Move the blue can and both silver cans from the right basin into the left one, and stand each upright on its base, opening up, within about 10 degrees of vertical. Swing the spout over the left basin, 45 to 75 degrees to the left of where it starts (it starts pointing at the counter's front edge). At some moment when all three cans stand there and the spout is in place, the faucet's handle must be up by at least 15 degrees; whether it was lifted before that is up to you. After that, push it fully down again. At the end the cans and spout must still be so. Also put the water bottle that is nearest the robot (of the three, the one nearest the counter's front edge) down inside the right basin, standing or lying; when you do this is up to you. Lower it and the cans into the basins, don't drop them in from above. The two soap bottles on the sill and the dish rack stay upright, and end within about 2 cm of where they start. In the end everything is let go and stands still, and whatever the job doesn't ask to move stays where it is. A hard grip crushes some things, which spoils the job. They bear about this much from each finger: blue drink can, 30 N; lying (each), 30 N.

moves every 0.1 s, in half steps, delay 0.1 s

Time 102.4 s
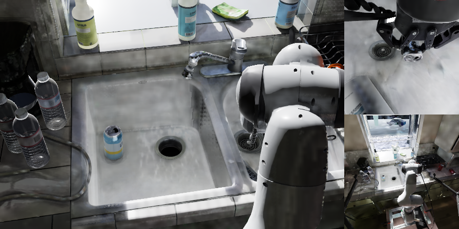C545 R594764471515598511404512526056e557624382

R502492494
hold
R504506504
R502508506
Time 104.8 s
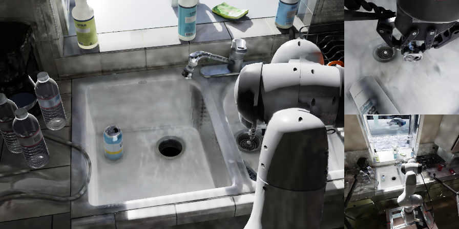C545 R591757472517598511404514524056e555620378

R390326426481486491500
R387328415479484490500
R384338407475484488500
R386348403471482486500
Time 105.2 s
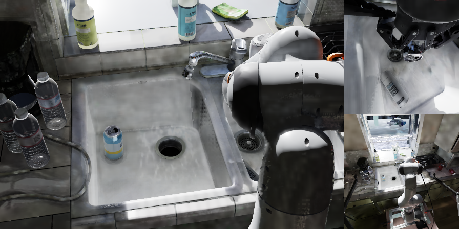C545 R575733468521598505403520515056e549609364

R382364399467482485500
R380374401465482483500
R376388404458482481500
R374398404454484480500
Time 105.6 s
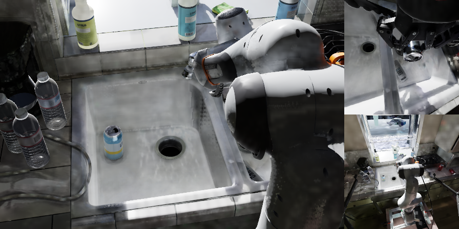C545 R557712455529595491404529501056e546603351

R372416402448486476500
R372432404442486477500
R374458406434488477500
R372484410426490478500
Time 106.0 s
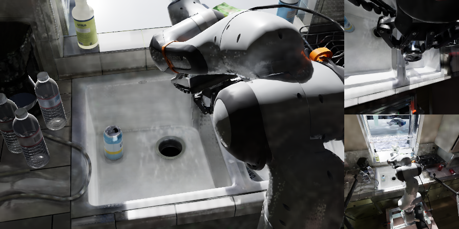C545 R537699439541586471409538483056e541603351

R383522419418494482500
R396548428415496487500
R421574446415500491500
R441588459419502494500
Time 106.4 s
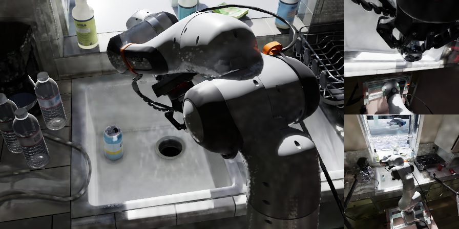C545 R521701425552566445414539466056e530612364

R458600471424504500500
R468604478430504502500
R477610484434504505500
R483614487436506507500
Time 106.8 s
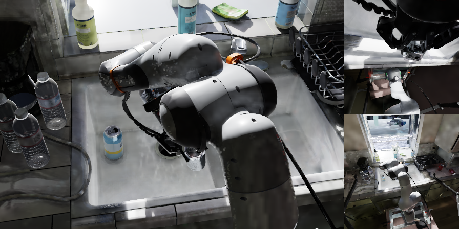C545 R517718420554540426416528454056e520631381

R487618493442506509500
R492620497446508508500
R490606501455508510500
R488590503463508509500
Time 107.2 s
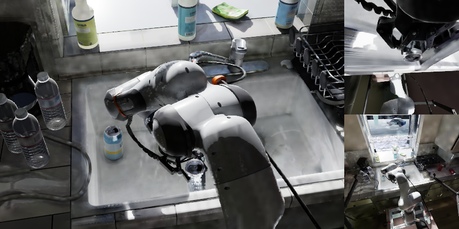C545 R519737418553520418415515449056e517652392

R484566505473508508500
R483546507479506508500
R481530508487506509500
R480522506491504509500
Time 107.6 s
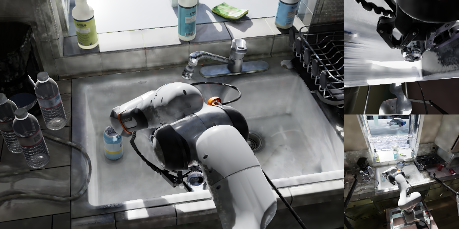C545 R520750417552510415414508449056e516670396

R482516503492504507500
R484512501492504507500
R486510501492504505500
R486508499494504504500
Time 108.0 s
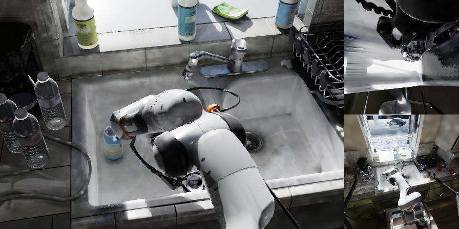C545 R519754418552509415414506449056e516676397

R488506499494504506500
R488506499494504506500
R488506499496504506500
R488506499496504506500
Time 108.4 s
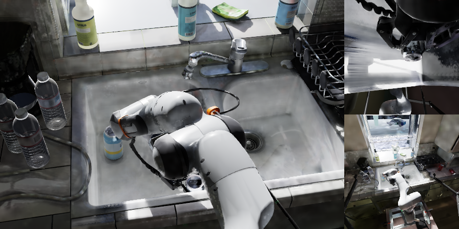C545 R519754418551508415414506449056e516678397

R488506497496504506500
R488506497496504506500
R490506497498504504500
R492506497
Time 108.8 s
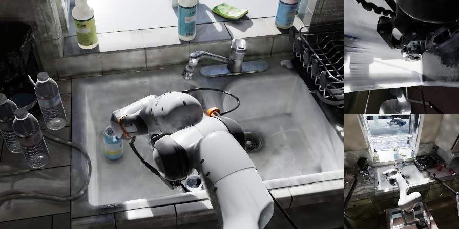C545 R519754418551508414414504450056e516679397

R494506496
R494506496
R494506496
R498502498500500502525
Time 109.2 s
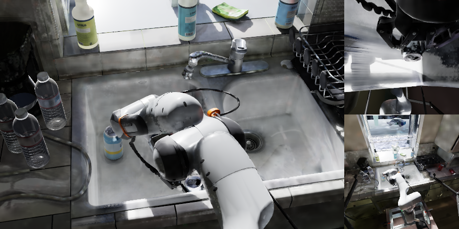C545 R518754418550508414413504450056e516680397

R502500500500498500525
R502500500500498500522
R502498502502498500513
R502484502
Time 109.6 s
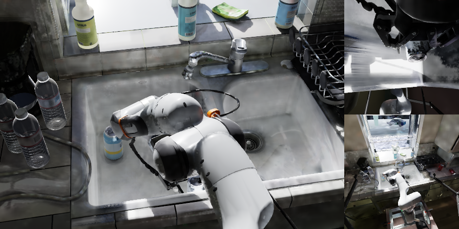C545 R518755418550507414413504450078e516680397

R500470504
R500442504
R498416504
R496378500510494499500
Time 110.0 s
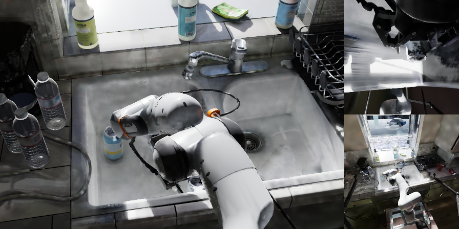C545 R518754419550508414413504450080e516678397

R496350496514490501500
R503334492526486504500
R515332487535480507500
R549348480543478513500
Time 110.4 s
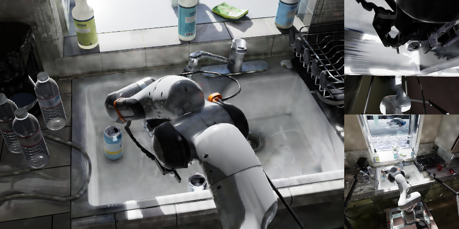C545 R516738422552516416414505448080e516663395

R578366472546478518500
R616392465544480525500
R641410459541482531500
R659434457537486535507
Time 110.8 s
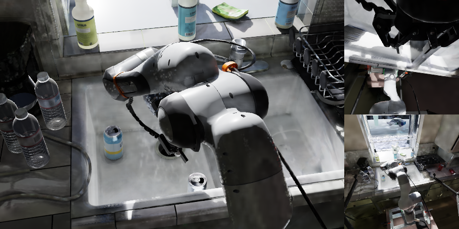C545 R522721426556540427418509443080e522635384

R667450457535490539507
R663468461533492541506
R656480466532494546500
R642498475532498550500
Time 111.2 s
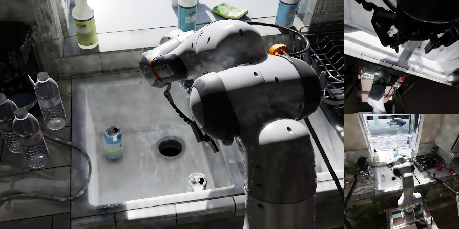C545 R544714427546563437418503443088e536614370

R631514486532500552500
R610540499532506556500
R589560511533510560500
R564590523531514562500
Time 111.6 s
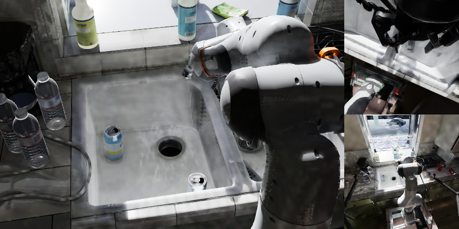C545 R565716432526582449417491444088e547607360

R545614533531516562500
R518646529527516556500
R502670522522516550500
R486664499515510533500
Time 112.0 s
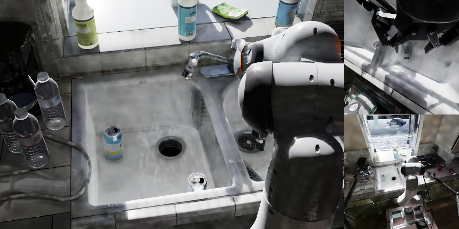C545 R573732439493592462418473450087e554609363

R479648484508506521500
R476606474505500510500
R474570472502498506500
R480532476
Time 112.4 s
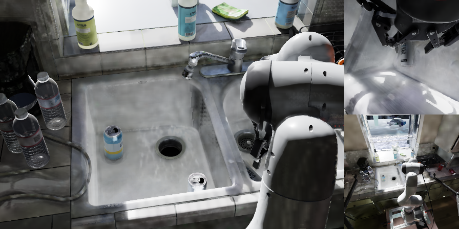C545 R571755440482592466419466452087e556616373

R488508477
R492496479
R494494478
R494494478
